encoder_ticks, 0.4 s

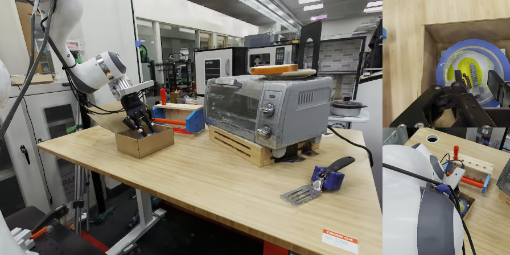R joints 37 28 -14 -112 -28 125 -37, 560 129 58, 4 -52 -86, -98 16 -14, 35. Camera -27 -453 320, 80 52 -30, 52 -85 -6
2465,2362,1886,774,1724,3475,1628,35

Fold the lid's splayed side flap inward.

2472,2303,1882,750,1716,3459,1626,34
